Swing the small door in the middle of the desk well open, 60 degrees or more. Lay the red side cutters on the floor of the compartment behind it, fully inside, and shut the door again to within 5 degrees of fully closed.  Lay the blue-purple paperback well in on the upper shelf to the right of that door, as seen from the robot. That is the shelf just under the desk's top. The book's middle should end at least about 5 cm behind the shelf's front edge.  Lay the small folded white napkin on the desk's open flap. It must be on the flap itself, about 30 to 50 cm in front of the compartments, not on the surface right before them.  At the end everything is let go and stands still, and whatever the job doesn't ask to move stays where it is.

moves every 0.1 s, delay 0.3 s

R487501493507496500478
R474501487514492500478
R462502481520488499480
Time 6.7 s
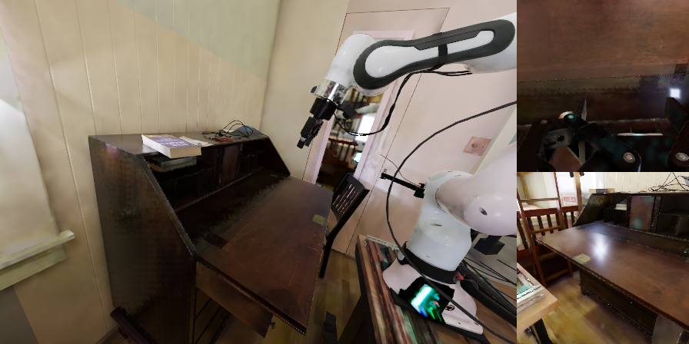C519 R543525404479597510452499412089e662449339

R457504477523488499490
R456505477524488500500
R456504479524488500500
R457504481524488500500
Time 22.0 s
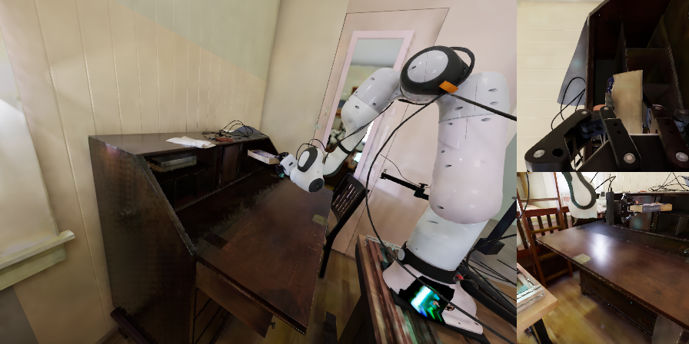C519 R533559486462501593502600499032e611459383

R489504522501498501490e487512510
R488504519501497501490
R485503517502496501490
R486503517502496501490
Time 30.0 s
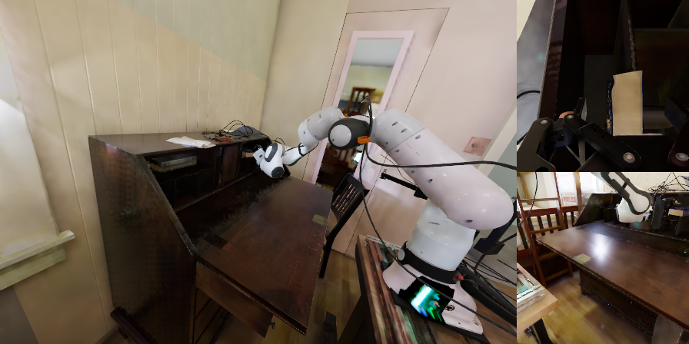C519 R499567535460500592500600500089e585501403

R513499467
R515496459498499501500
R517494454497499502500
R518493457496499503500e502459471
R516492455491498508500e507457471
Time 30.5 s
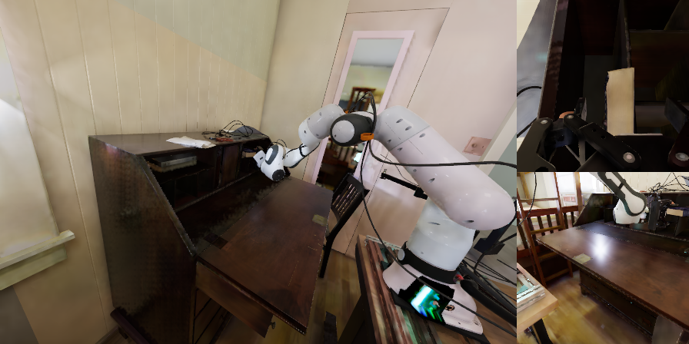C519 R501569529461500592501600501089e585496400

R513491454486498513500
R509490457482499516500
R507490460479499518500
R504491464477499518500
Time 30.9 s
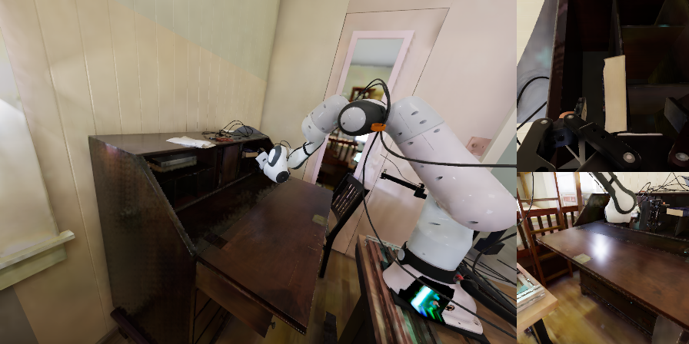C519 R504569517460504592496600494088e586486394

R503492466476499519500
R502492467476499519500
R502493469476499519500
R501493469476499519500
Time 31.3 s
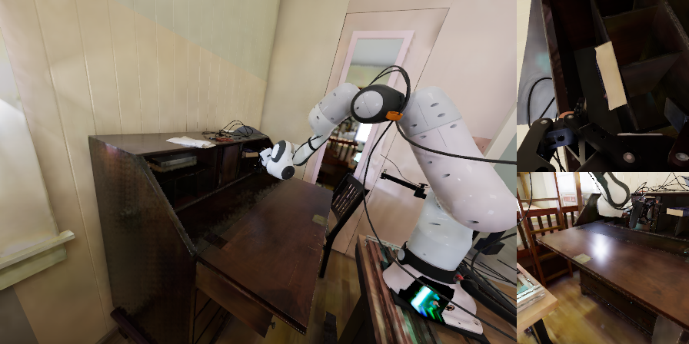C519 R505567506457515589480595475088e590477389

R500493469476498519500
R499494469477499518500
R498494469477499518500
R495495467476500517500
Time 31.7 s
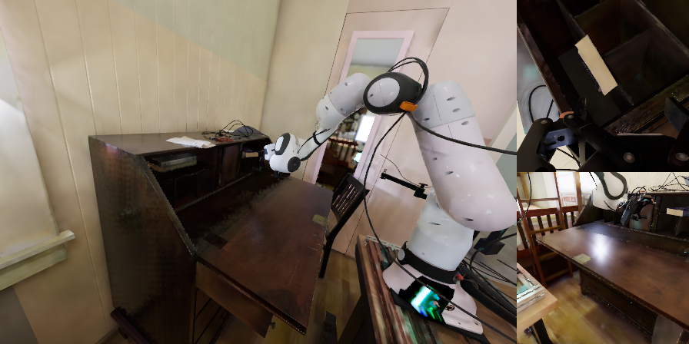C519 R504566496453527584464581454088e595471387

R493495466476501517500
R490496465475502516500
R488497464475503515500
R485499463475504514500
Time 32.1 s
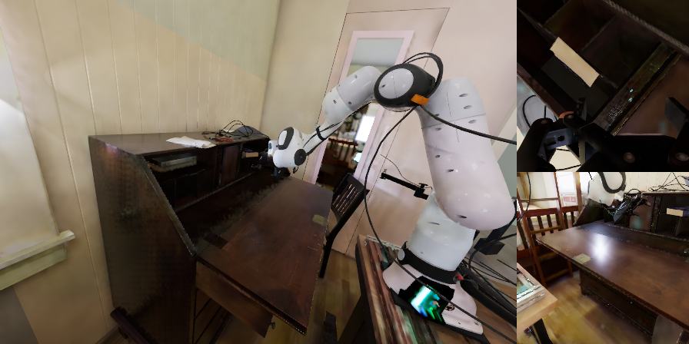C519 R502566486448538577452561437088e599467386

R484499463474506513500e510496504
R483500465475506512500e509498505
R485499471478506511500
R488498478481505509500
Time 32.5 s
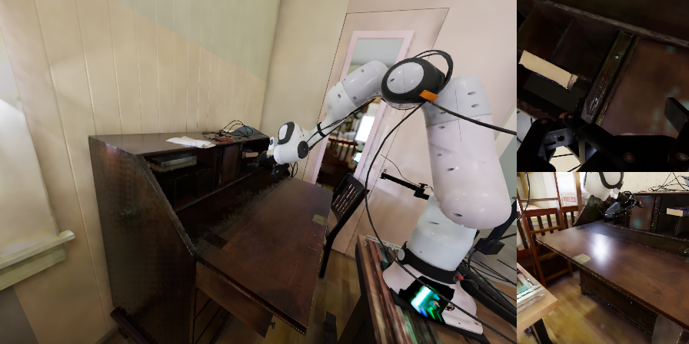C519 R497566474444548568444538427088e602465385

R492497488486504507500
R492496491488504506500
R492495493489503506500
R491495493489503506500
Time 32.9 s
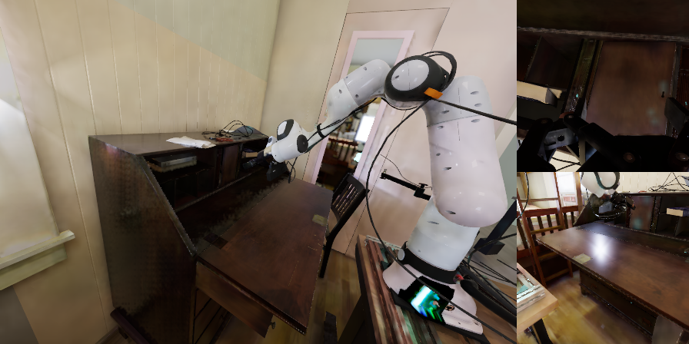C519 R494568464443555561438519424088e603464385

R491494494490503506500
R491494496491503505500
R492494497492502505500
R491494497492502505500
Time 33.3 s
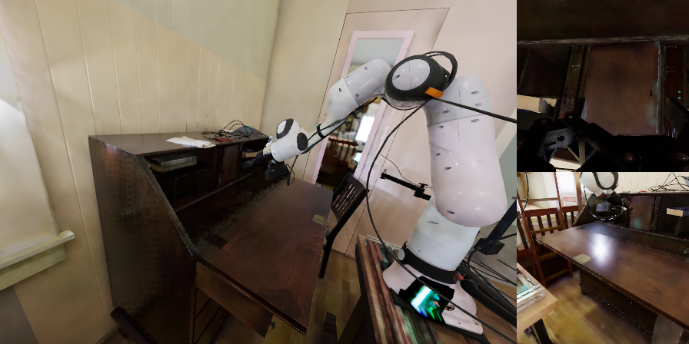C519 R492568461442558557436511424088e603464385

R492494498492502505500
R493494500493502504500
R494494503495501503500
R495494505496501503500
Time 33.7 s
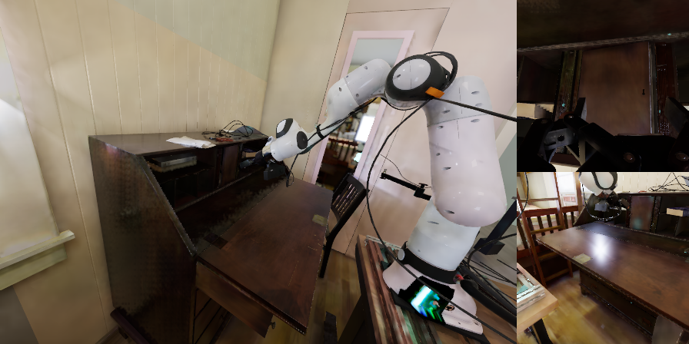C519 R491568458441559555435505425088e603464385

R495494505496501502500
R495494506497501502500
R495494506497501502500
R496496506
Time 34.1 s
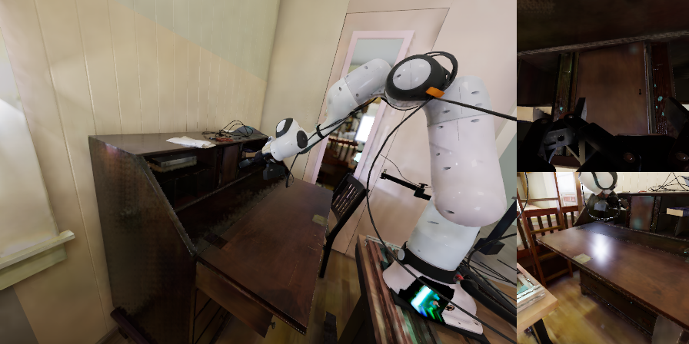C519 R491568457441560554434503425088e603464385

R498499505
R498502503
R498504501
R498504500
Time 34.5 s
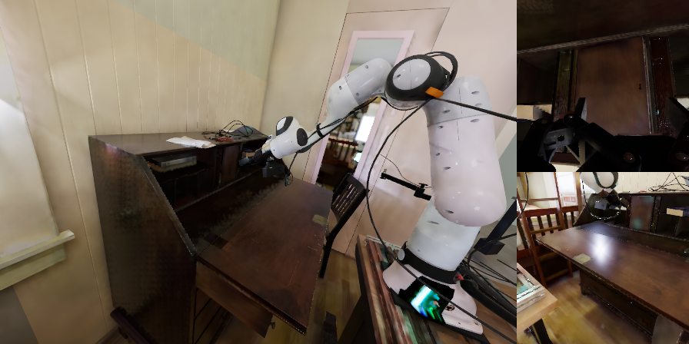C519 R490566458441560554434501425088e603464385

R499503500
hold
hold
hold
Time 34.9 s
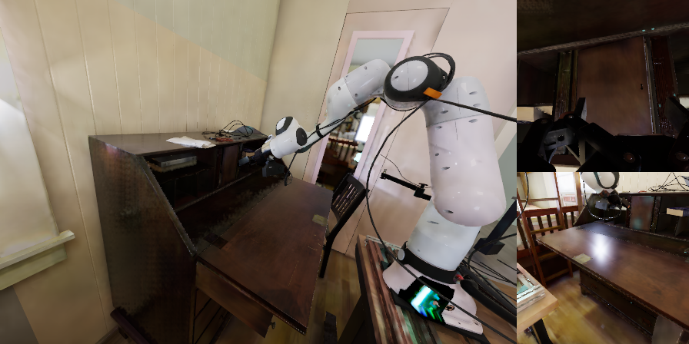C519 R490567459441560553433500425088e603465386

R500498499
hold
hold
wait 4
R488501506500499500500
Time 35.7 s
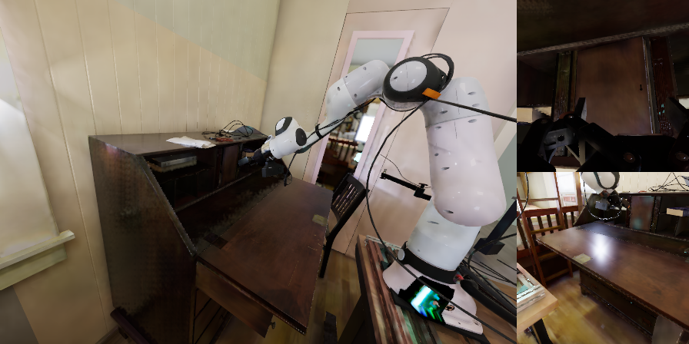C519 R489567458441560553433500425088e602466386

R474503512
R467505515500498499500
R459510518500496498500
R454515520500495498500
R457515520500496498500
R462515520500496498500
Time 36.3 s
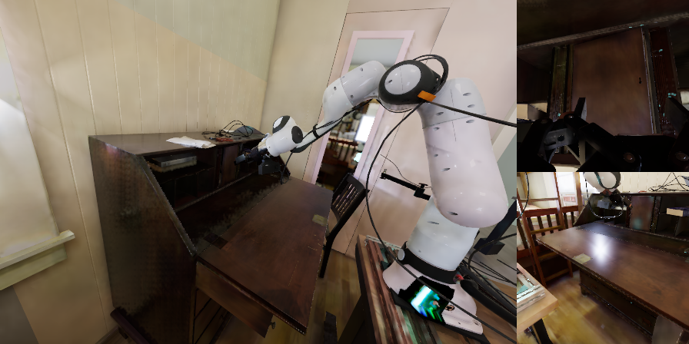C519 R483566461440560553433499426088e598469387

R468513518501496498500
R474510517501497498500
R479508516502497499500
R485508512502498499500e490517507
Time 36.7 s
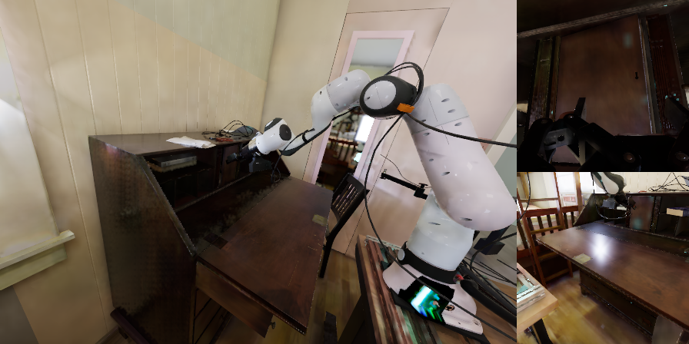C519 R473568466440562551435498424088e590476388

R491508508502498499500e497511509
R496508506
R499508505
R501507509
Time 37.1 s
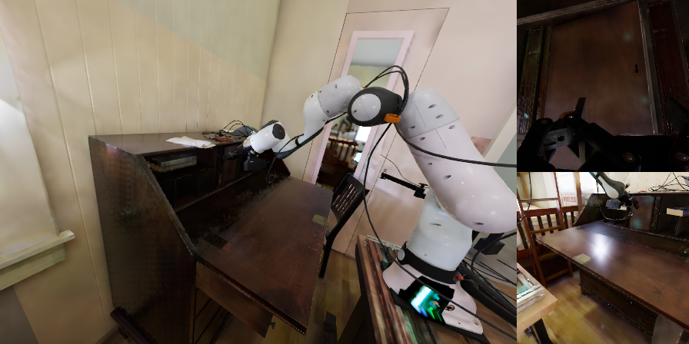C519 R468568468439561550436499424088e585481388

R503507513
R504507516
R505506517
R505506516
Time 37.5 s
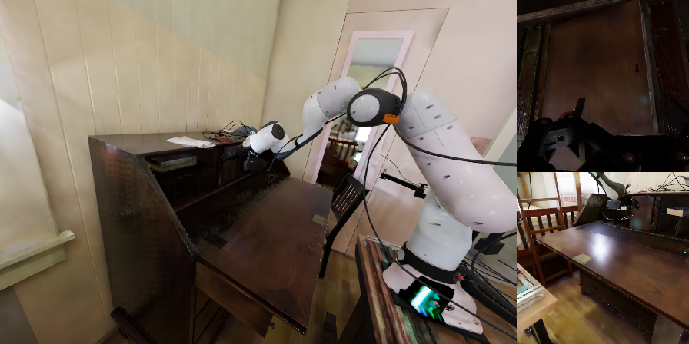C519 R468568470439561551436500423088e585482389

R505506515
R505506515
R506506515
R508505514
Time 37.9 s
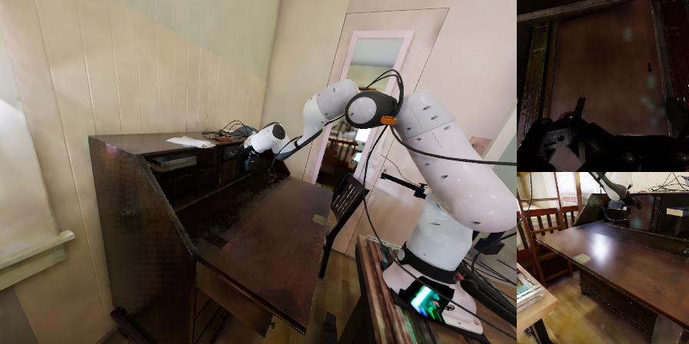C519 R469568472439561550437499423089e586483391

R510505513
R513505512
R516505510
R521506509
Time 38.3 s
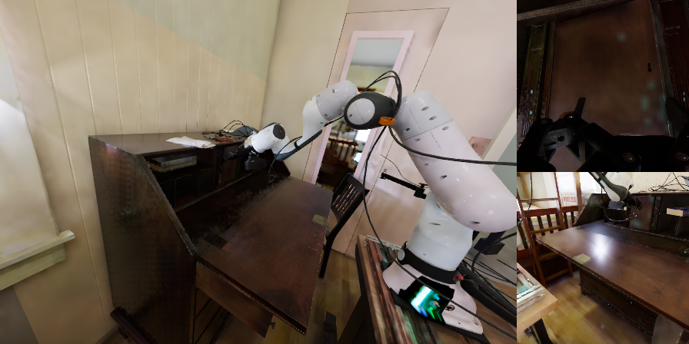C519 R468568472438561549437499422089e586484392

R524505508501503499500
R527504508501504499500
R529503507501505499500
R531503508501505499500
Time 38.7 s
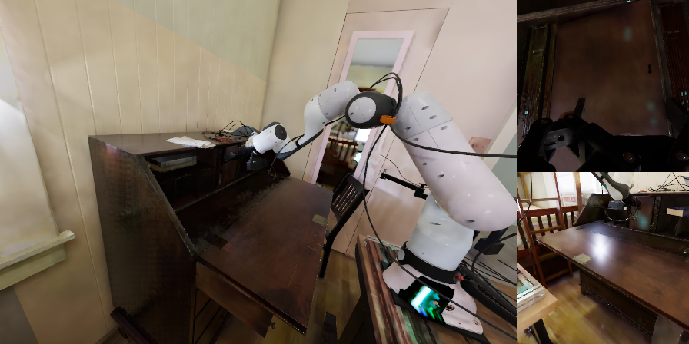C519 R470569472437562547439499420089e588483394

R533503508502505498500
R529502509502505498500
R525502510502506498500
R521502506503506499500
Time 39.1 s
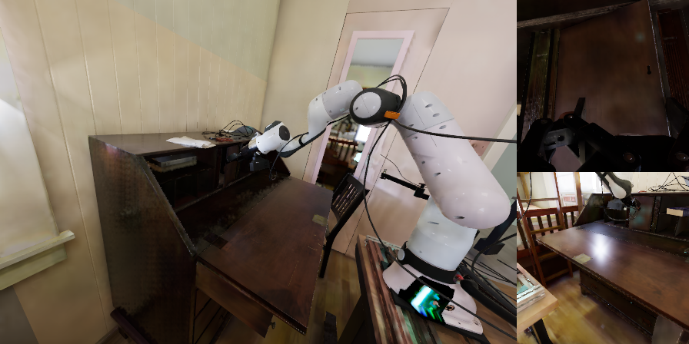C519 R473569471436562546440498420089e592481396

R518502502503506499500
R517502499502506499500
R517502498502505499500
R515502495502504499500
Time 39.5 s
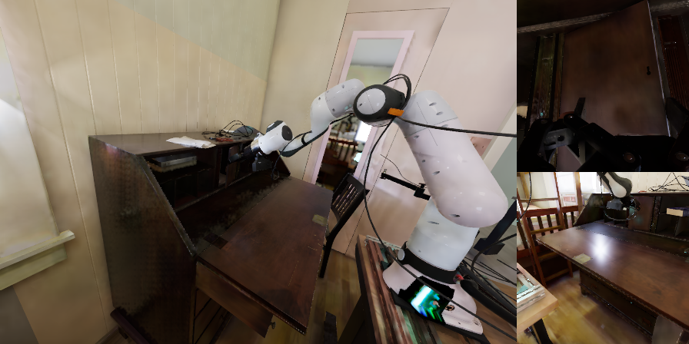C519 R475569470437562547440498420089e594480396

R514502493502503499500
R512501490501503499500
R511499488501503499500
R510498489501503499500
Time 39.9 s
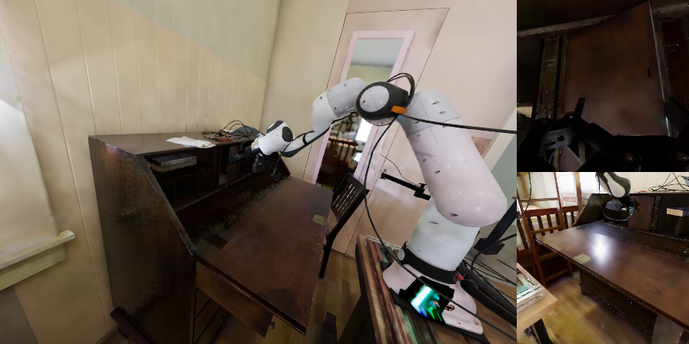C519 R477570469438562548438499421089e595478396

R510498492501503500500
R509498494501503500500e508489495
R509499496501503500500
R510499497
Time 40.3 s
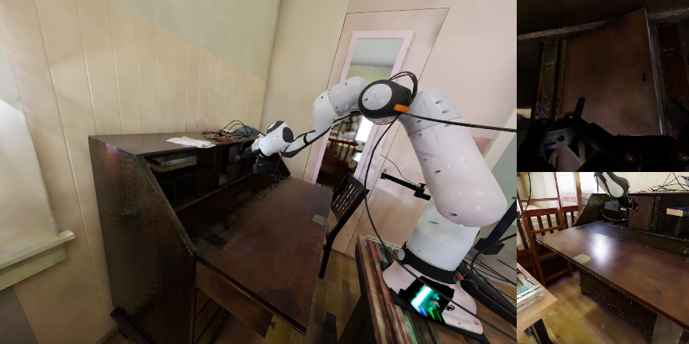C519 R477570468438562548438499421089e595477395

R511499498
R509499497
R507499498
R504499498
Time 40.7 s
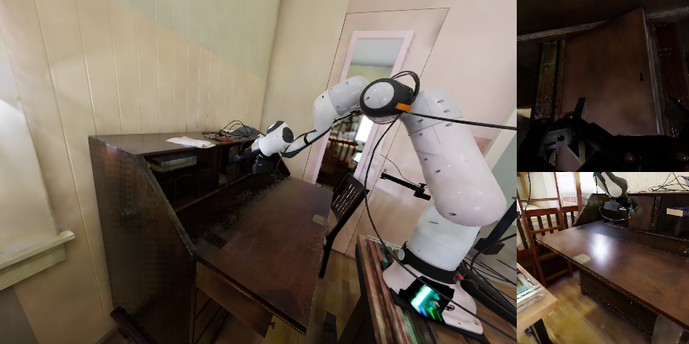C519 R478570467439562549437499422089e596476395

hold
hold
R498501501
R498501501
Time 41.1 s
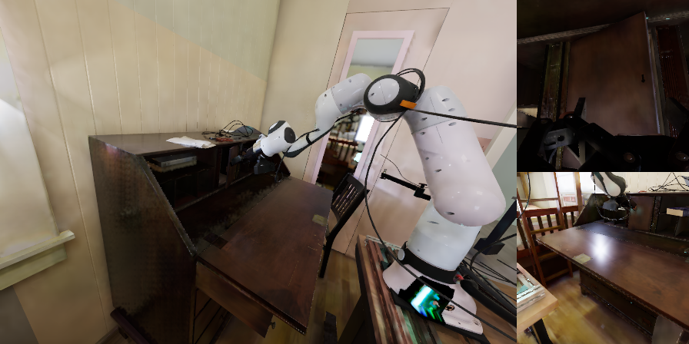C519 R480569466439562550436500423089e597474394

R498501501
R498501501
R498501501
R498501501
R498501501
R498501501
R498501501
R498501501
R498501501
R498501501
R498501501
R498501501
R498500501
R498500501
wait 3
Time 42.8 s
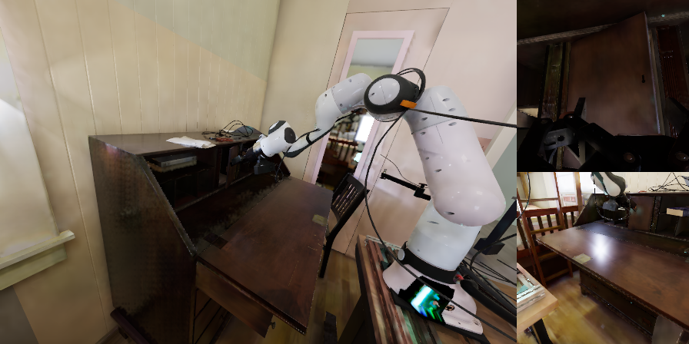C519 R480570467439561551436500423089e597474394

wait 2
R488500504
R476500509
R473501512
R474503514
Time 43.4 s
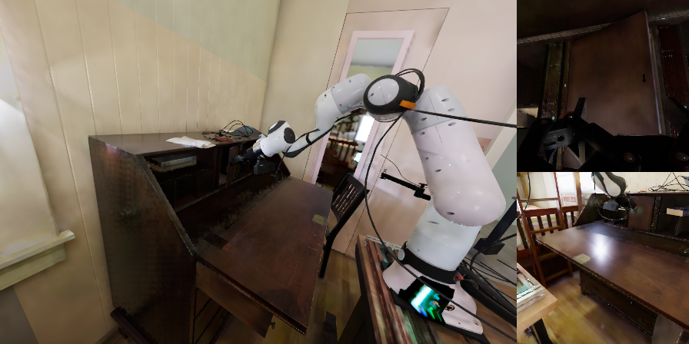C519 R479569467439561551436500423089e596476394

R483504511
R491503510501498499500
R498501508
R502499508
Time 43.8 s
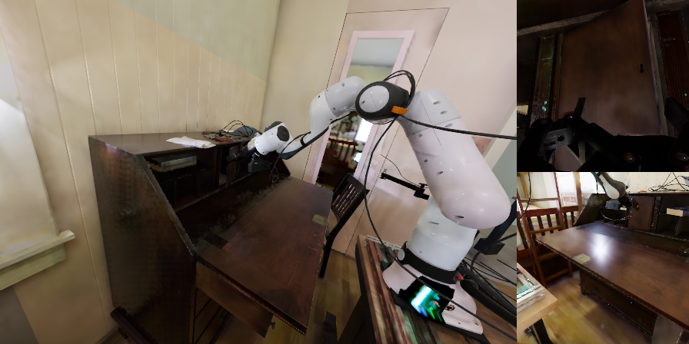C519 R472569470440561551435499424089e592479394

R507499506
R512499505
R520500503
R525499500
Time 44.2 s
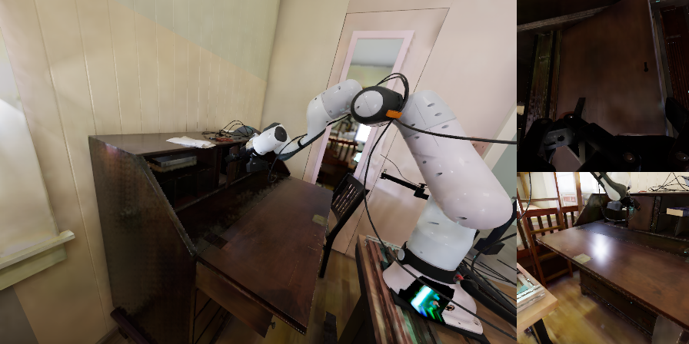C519 R471570472440561551435499424089e591481395

R534497499499501500500
R542495500
R553494503500504499500
R560494506501505499500
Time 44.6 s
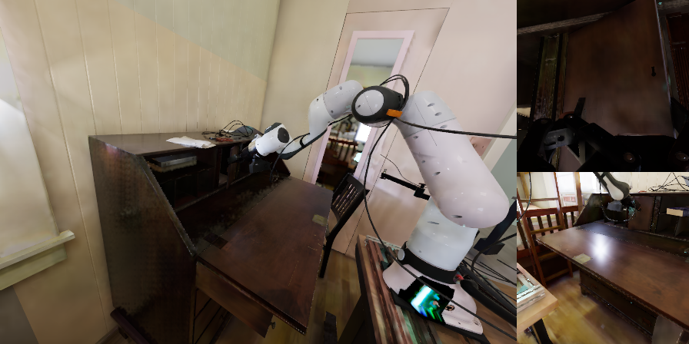C519 R475571472438561549437499422089e594480397

R549493506502505499500
R549493509502505499500
R549494508502505499500
R538495503502504499500
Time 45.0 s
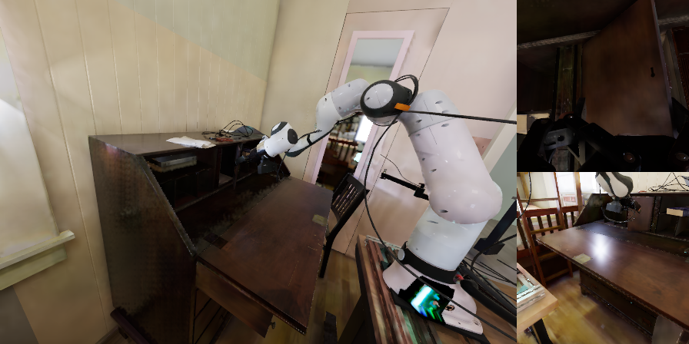C519 R487571474439562549436498423089e601476399

R540495506502504499500
R542495510502503499500
R545495516502503499500
R547495523501504499500
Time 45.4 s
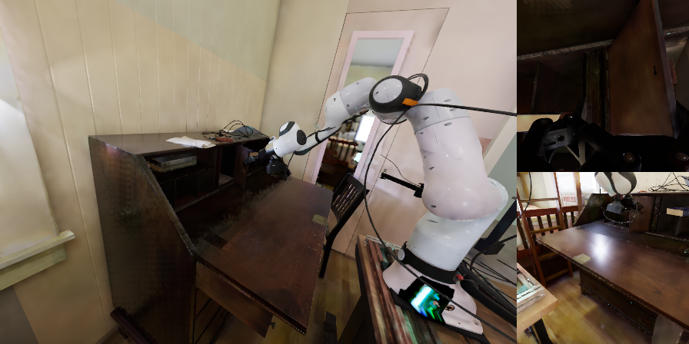C519 R497571479441562551434499425089e608473401

R544495527501504499500e533495510
R539496528500503500500e531500512
R531498525
R524502524500501499500
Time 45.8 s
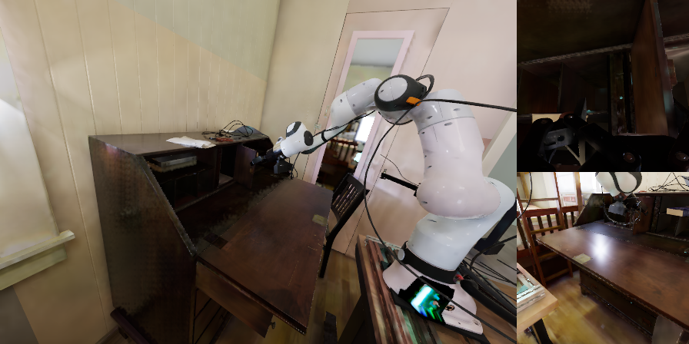C519 R508570487442561554431499427089e615473404

R513503515
R503501508
hold
R498500498500497498500
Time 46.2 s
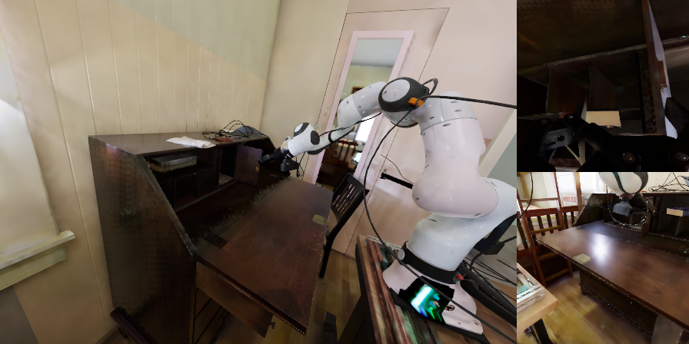C519 R518569496444561556428499430089e620473407

R509500486500497498500
R519500475e530486495
R522500473e534484494
R525492465500504497500
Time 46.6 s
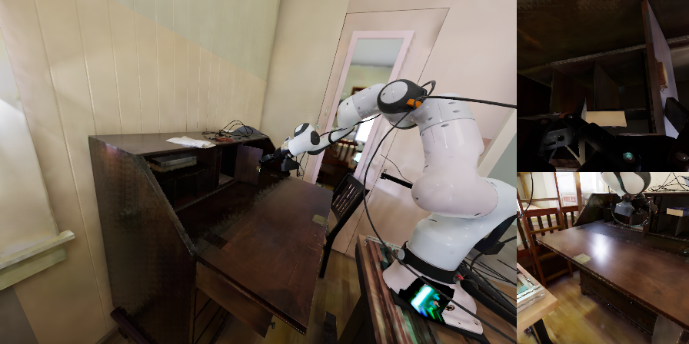C519 R517569497444561556429499430089e622474408

R523483457499509496500
R510473453499513494500
R505466459500513493500
R503462466501514492500
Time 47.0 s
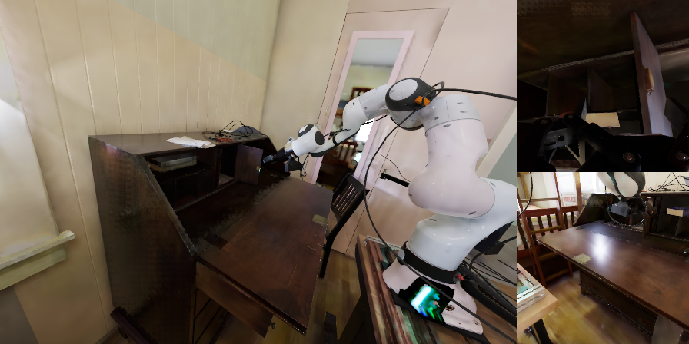C519 R521569490443563553429495430089e626470405

R506463474502514493500
R507463475501516493500
R512472478500514493500
R508469472498516491500
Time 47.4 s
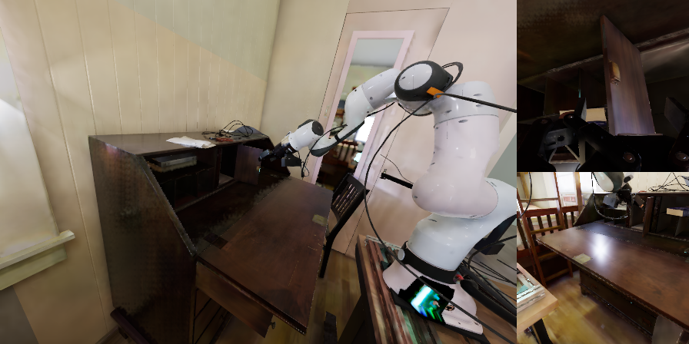C519 R514559479450566556422494437089e621462393

R512478476498513492500
R503472469496513491500
R495467462495512491500
R483463456495509490500
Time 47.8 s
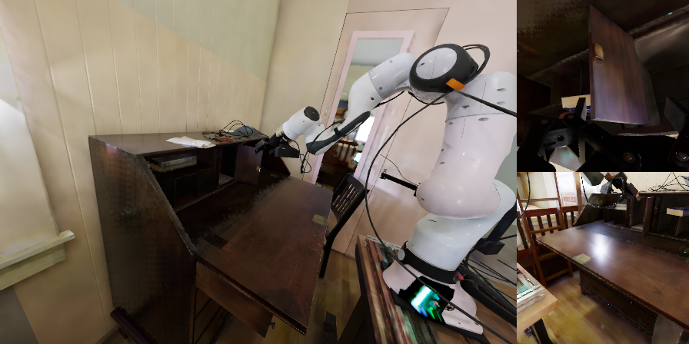C519 R510549474459568560415495448089e619456381

R475462452495506490500
R473468459496501492500
R474475468497498493500
R476482476497496494500
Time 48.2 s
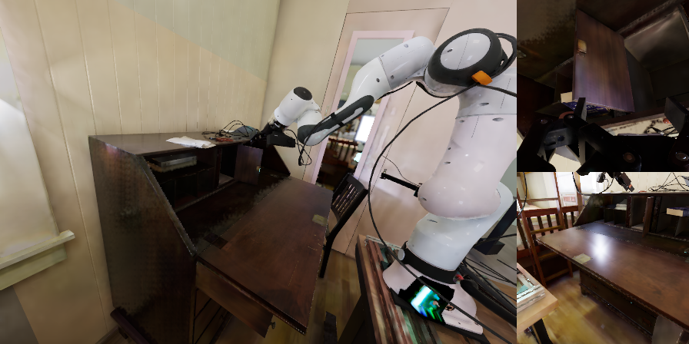C519 R502538462468574560410497456089e618452373

R486492486497498494500
R483494485497497494500
R477494483496496494500
R471491479495494495500
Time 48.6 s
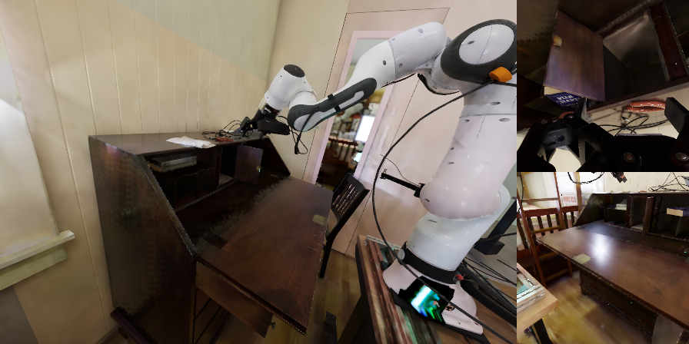C519 R492528453468575558412498453089e617452370

R478494483496495495500
R477493483496495495500
R475493481496495495500
R470490478495494495500
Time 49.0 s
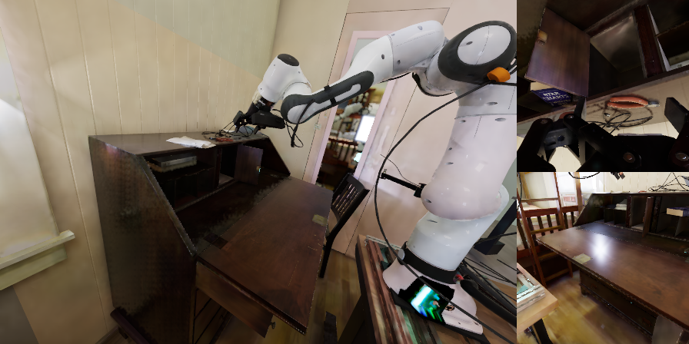C519 R484524447466577555414499448089e614453371

R477494482496496495500
R475493481496495495500
R473493480495495495500
R468490477495494494500
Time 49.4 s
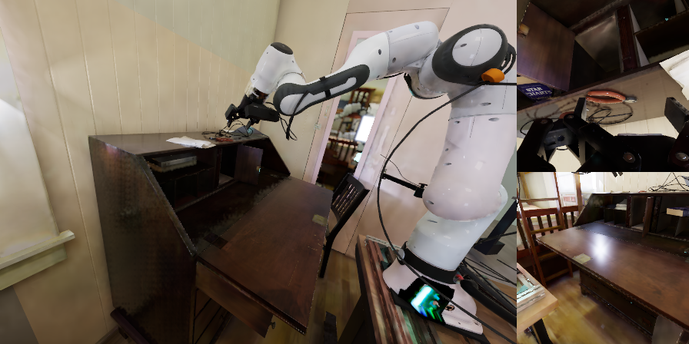C519 R475520441465578552417499444089e611455373

R476494482495495495500e480512507
R474493481495494495500e478513506
R473492481495494495500
R471490480496494494500
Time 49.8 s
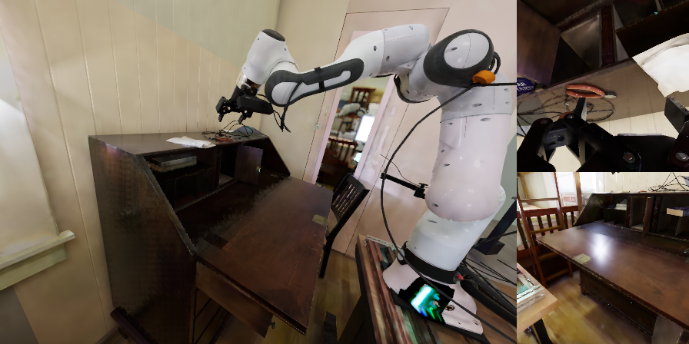C519 R466515435463580548421499439089e606458376

R476493483496495495500
R478496485496495495500
R481498488497496495500
R484498489497496495500
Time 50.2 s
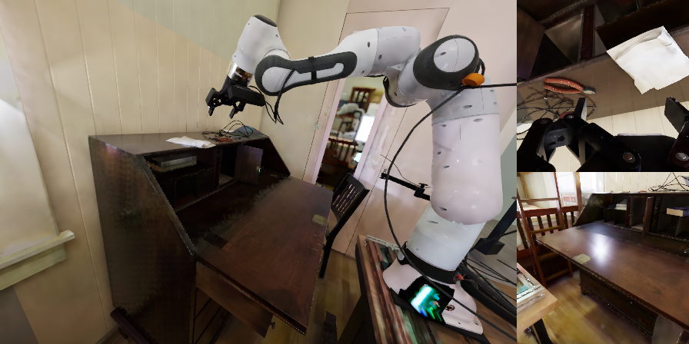C519 R458511429462581544424499435089e601461377

R486498490497496495500
R489499492498497496500
R491500493498497496500
R494501494498498496500
